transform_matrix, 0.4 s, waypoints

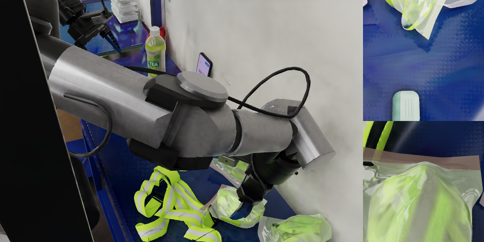R 396 -298 50, -20 27 -94, 79 62 1, 101. L 240 241 176, 47 -51 -72, -74 -67 0, 101. Camera 37 -740 789, 31 68 -66, 91 -41 0
right matrix: -0.583 0.787 -0.203 0.396 0.739 0.617 0.271 -0.298 0.339 0.008 -0.941 0.050; gripper: 0.101
left matrix: 0.484 -0.739 0.469 0.240 -0.536 -0.674 -0.509 0.241 0.692 -0.005 -0.722 0.176; gripper: 0.101

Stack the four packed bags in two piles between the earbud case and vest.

right matrix: -0.582 0.788 -0.204 0.394 0.740 0.616 0.270 -0.299 0.338 0.006 -0.941 0.035; gripper: 0.059
left matrix: 0.483 -0.739 0.469 0.240 -0.536 -0.673 -0.509 0.241 0.692 -0.005 -0.722 0.176
